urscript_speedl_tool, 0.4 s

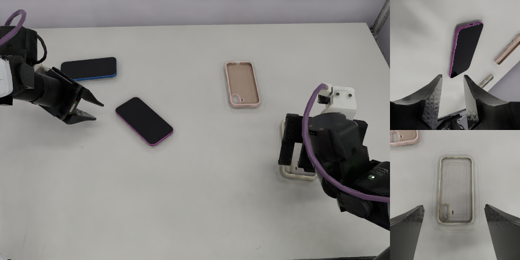R 241 608 398, 9 50 86, 99 0 -11, 88. L -215 624 500, 35 81 46, 49 -58 65, 31. Camera 707, 1 81 58, 100 -2 0

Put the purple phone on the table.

speedl(in_tool([0.000, 0.001, 0.001, 0.00, 0.00, 0.00]), a=5) # right
rq_move(1) # right
speedl(in_tool([0.001, 0.016, -0.029, 0.00, 0.00, 0.00]), a=5) # left
rq_move(163) # left
